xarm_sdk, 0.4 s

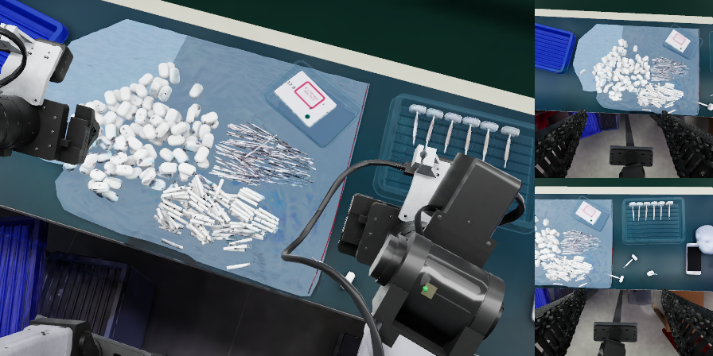R 270 -220 309, 45 2 -89, 0 -100 -2, 94. L 277 229 316, 47 2 -88, 3 -100 -1, 94. Camera 75 -115 890, 34 11 -93, 30 -95 0
right.set_servo_cartesian([270.3, -219.9, 309.2, -178.8, -26.7, -0.4])
right.set_gripper_position(850)
left.set_servo_cartesian([276.7, 229.2, 315.7, -179.6, -28.2, 1.4])
left.set_gripper_position(850)

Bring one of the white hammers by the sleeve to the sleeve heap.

right.set_servo_cartesian([281.0, -221.8, 267.7, -179.7, -27.7, -7.0])
right.set_gripper_position(326)
left.set_servo_cartesian([293.1, 206.1, 286.1, -179.7, -23.1, 7.0])
left.set_gripper_position(489)
